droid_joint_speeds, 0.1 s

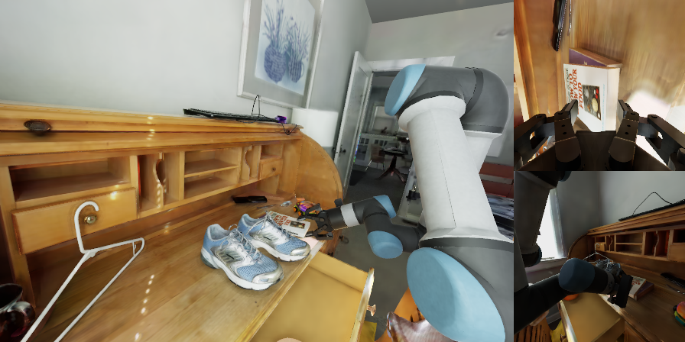R joints -243 -48 136 -201 -36 29, 500 -251 188, 83 15 -53, -52 -10 -85, 53. Camera 258 460 571, 55 -80 -24, -81 -58 10

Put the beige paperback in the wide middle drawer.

[-0.10, 0.03, 0.07, 0.01, 0.04, -0.14, 0.60]
